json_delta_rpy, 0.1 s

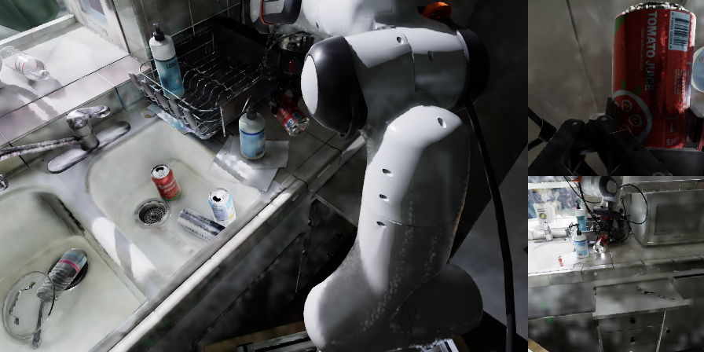R 598 1 76, -21 19 -96, -33 91 26, 61. Camera -131 215 709, 62 -13 -77, -22 -98 -1

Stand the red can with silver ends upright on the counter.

{}
